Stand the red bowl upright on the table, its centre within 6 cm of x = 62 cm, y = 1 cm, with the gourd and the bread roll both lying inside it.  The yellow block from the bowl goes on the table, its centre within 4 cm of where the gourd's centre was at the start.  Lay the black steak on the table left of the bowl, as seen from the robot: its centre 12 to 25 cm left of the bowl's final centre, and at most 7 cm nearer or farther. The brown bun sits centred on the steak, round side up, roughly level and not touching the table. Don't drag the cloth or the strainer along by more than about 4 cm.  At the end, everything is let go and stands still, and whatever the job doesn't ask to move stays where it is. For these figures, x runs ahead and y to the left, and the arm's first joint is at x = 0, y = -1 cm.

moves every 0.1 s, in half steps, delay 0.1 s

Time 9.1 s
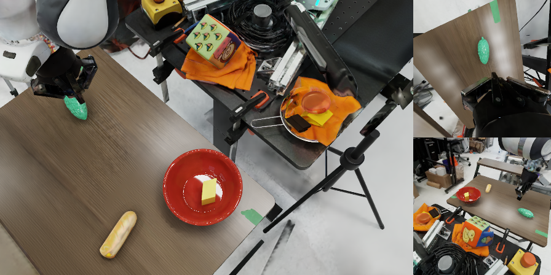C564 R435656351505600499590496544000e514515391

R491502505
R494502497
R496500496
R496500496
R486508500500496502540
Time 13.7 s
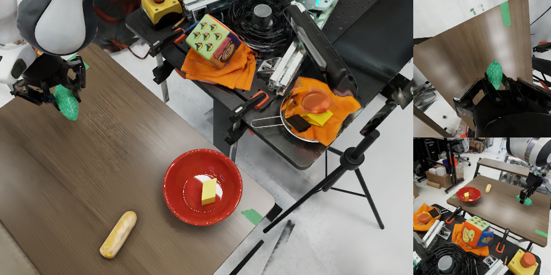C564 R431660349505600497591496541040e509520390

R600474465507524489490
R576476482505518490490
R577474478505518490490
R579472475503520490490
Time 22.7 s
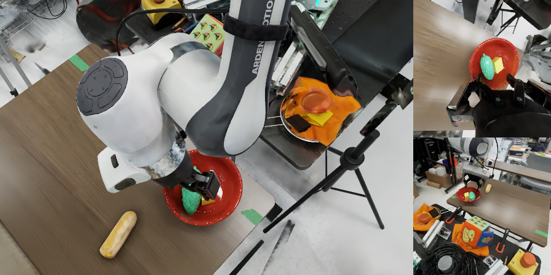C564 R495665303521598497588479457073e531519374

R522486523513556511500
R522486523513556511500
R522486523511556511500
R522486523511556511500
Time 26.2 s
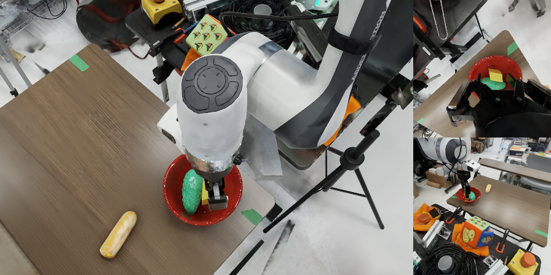C564 R505670309500600502511502401073e551518369

R492534483
R492524481494498501500
R492516479494498501500
R494514483496498500460
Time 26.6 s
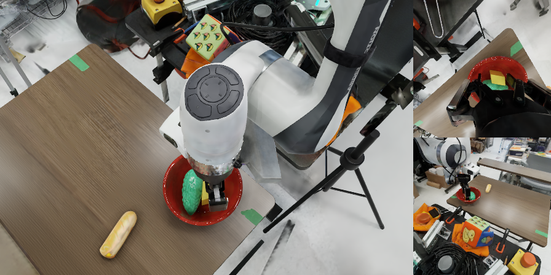C564 R505673308500600501511501401073e550520367

R495512489498498500460
R497508494498498500460
R498504498500500500460
R500500502500500500460
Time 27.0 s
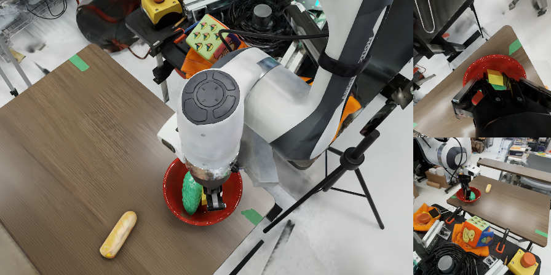C564 R504675307500600500512500401038e549522366

R502498502500500500462
R502498502500500500463
R502498502500500500463
R502498502
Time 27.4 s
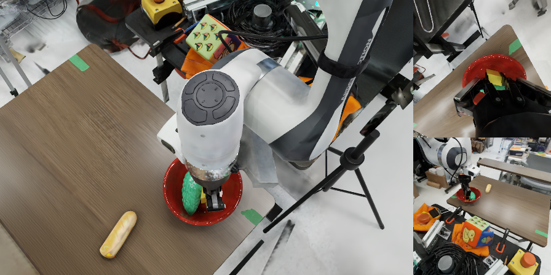C564 R504675306500600500512500401037e549522366

R502498502
R502498502
R502498502
R502466504
R502434504500498500490
R486394517500490500490
R472364533502484498490
R457380558504480498490
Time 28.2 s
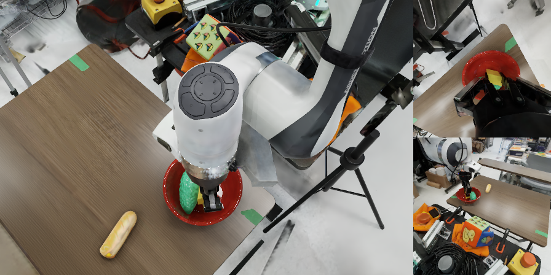C564 R500666305498600498515498401037e549518370

R446408574504482496490
R440440586504482496490
R458468572506486497490
R456482570506486497490
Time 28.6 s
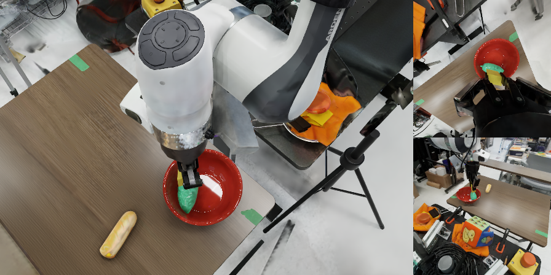C564 R490655313499600497523498403037e546511378

R452488567506486499490
R442488570504484498490
R451488559504486498490
R447486561504486498490
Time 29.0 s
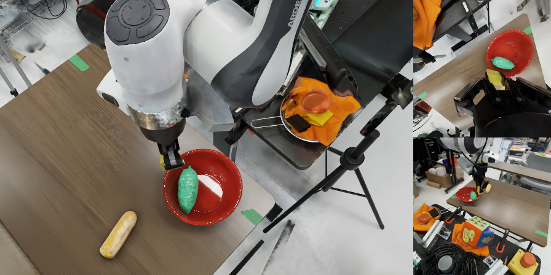C564 R482656320499600498528499404037e542510380

R445484560504484498490
R439486564504484498490
R454486553502486498490
R450486555502486498490
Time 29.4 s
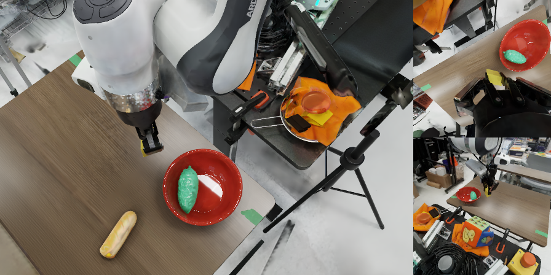C564 R472656328499600499534499406037e538510381

R448486555502486498490
R439486560502484498490
R453486547502486498490
R447486546502486498490
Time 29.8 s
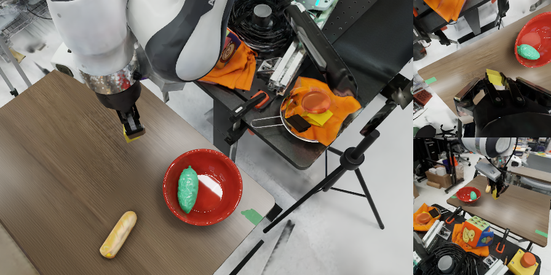C564 R463656336499600499539499408037e533510383

R443486544502484498490
R434486549502484498490
R447488540504486496490
R443490546504486496490
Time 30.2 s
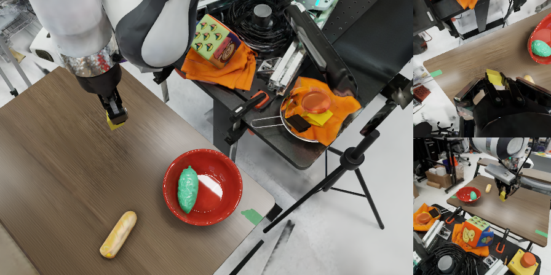C564 R454655343498600498545499411038e529510386

R439494546504484496490
R430496553504484498490
R441500542504486498490
R439504546506486497490
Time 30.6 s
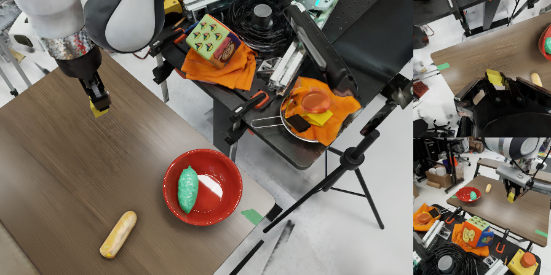C564 R445654350498600497550498413038e524510388

R435506545506484497490
R426508550506484497490
R439508542506486499490
R441526540506486497490
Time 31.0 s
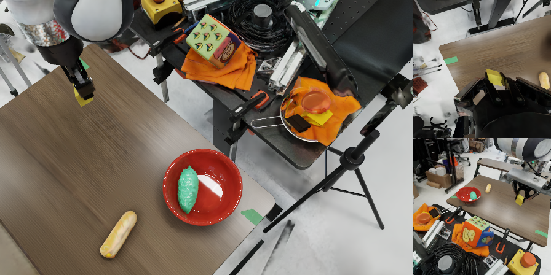C564 R435654357499600497555499417038e519513389

R446546536506484497490
R446560534506484497490
R455554527504486496490
R466556516504488498490
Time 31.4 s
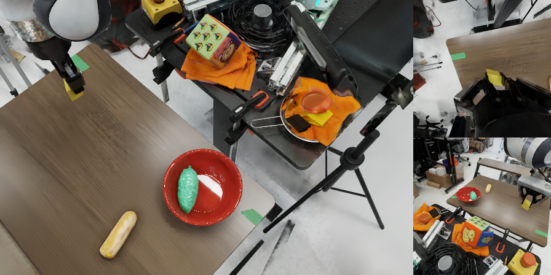C564 R429660362500600499561499420038e513517389

R475554505502490500490
R482552498502492500490
R485548494500492500490
R484538496
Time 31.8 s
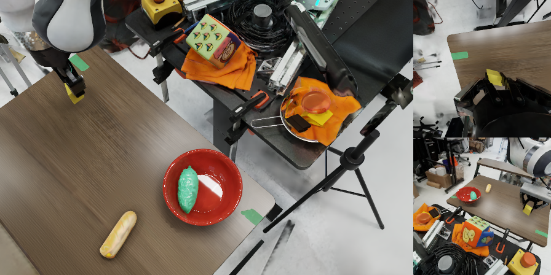C564 R428668364501600500564499423038e508522388

R484532496
R486526498
R486524496
R488522497
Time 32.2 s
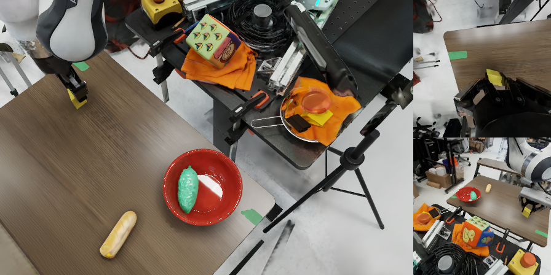C564 R427672364501600500565499424038e506525387

R488522497
R488522497
R488518497
R488512497
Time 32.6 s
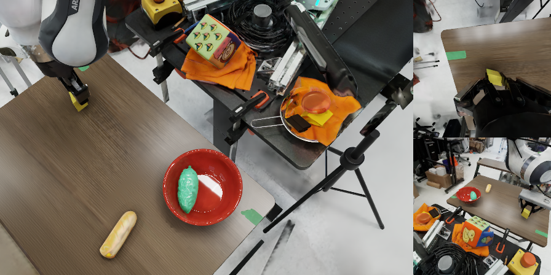C564 R427674364501600500565499424037e505526387

R488506497
R488504497
R490502497
R492502499
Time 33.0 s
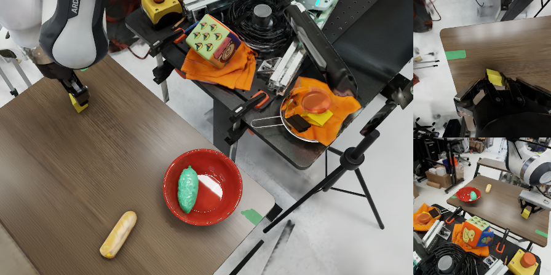C564 R426675363501600500565499424037e505527387

R494504499
hold
hold
hold
